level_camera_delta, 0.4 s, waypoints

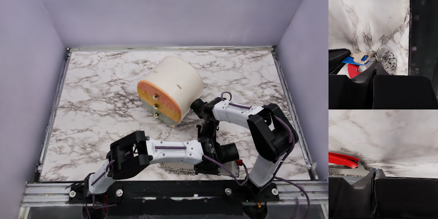R 155 939 321, -12 96 -26, 98 8 -16, 3. L 142 928 261, 20 98 8, -14 11 -98, 2. Camera 965, 0 87 49, 100 0 0

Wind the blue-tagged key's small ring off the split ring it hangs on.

R503504497497499499497 L501501501500500500498
